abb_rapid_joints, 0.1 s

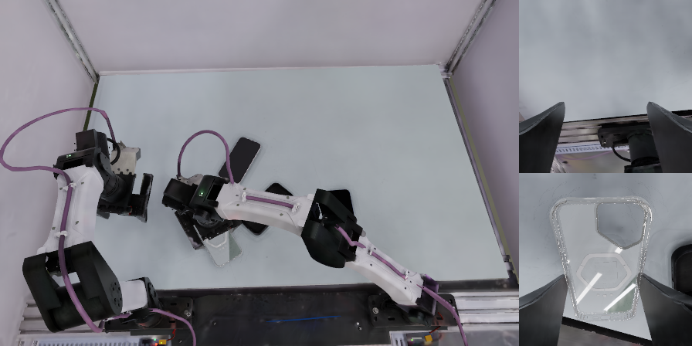R joints 68 143 127 -63 9 37, 187 158 31, 21 12 -97, 51 -86 0, 75. L joints 14 77 58 -62 4 21, 212 364 115, 19 -3 -98, -12 -99 1, 88. Camera -158 31 972, 48 1 -87, -1 -100 -2
T_ROB_R: MoveAbsJ [67.6,142.5,126.6,-62.8,8.7,36.7], vmax, fine, tool0;
T_ROB_R: g_MoveTo 75.2;
T_ROB_L: MoveAbsJ [14.0,76.6,58.0,-61.5,3.6,21.4], vmax, fine, tool0;
T_ROB_L: g_MoveTo 88.1;

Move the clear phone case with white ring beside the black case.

T_ROB_R: MoveAbsJ [68.0,143.0,126.0,-61.8,9.3,37.2], vmax, fine, tool0;
T_ROB_R: g_MoveTo 58.3;
T_ROB_L: g_MoveTo 88.4;
